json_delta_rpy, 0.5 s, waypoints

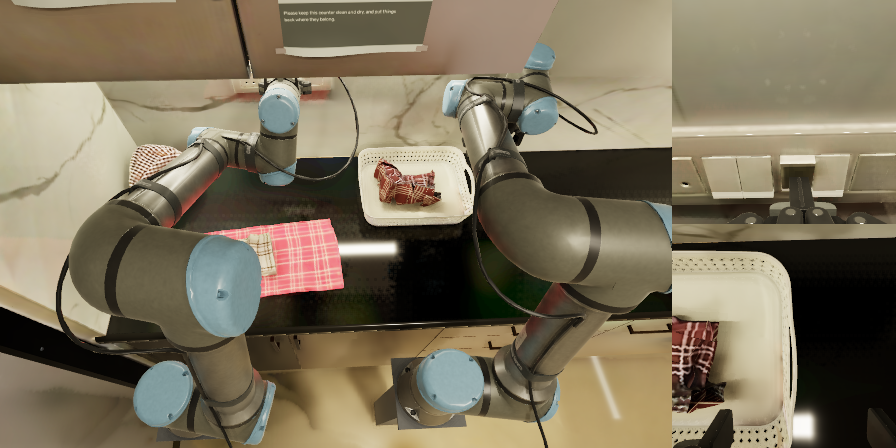R 579 -491 186, 0 0 -100, 0 -100 0, 88. L 705 42 342, 87 0 -49, 0 -100 0, 0. Camera -98 -40 1024, 49 -3 -87, -4 -100 1

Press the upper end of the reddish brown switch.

{"right": {"position": {"x": -0.1, "y": 0.0, "z": -0.1}}, "left": {"position": {"x": 5.0, "y": -0.2, "z": -1.0}, "rotation": {"roll": 0.0, "pitch": 0.1, "yaw": 0.0}, "grip": 0.00}}
